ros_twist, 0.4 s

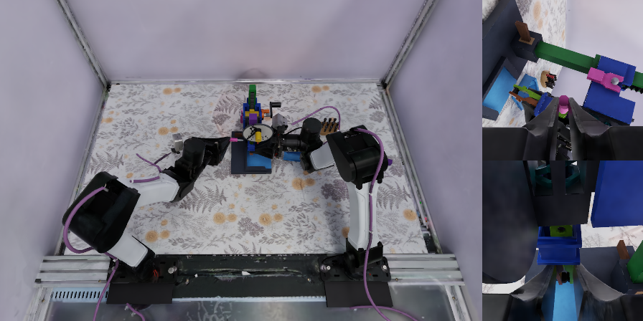R 377 -23 90, 6 100 -1, 100 -6 2, 18. L 367 70 143, 88 -33 -35, 36 -3 93, 11. Camera -192 20 958, 51 0 -86, -1 -100 0

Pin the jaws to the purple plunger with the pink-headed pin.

right_twist: {linear: {x: 0.000, y: 0.000, z: 0.000}, angular: {x: 0.00, y: 0.00, z: 0.00}}
right_gripper: {position: 0.006}
left_twist: {linear: {x: 0.002, y: -0.016, z: 0.000}, angular: {x: 0.00, y: 0.00, z: 0.01}}
left_gripper: {position: 0.001}
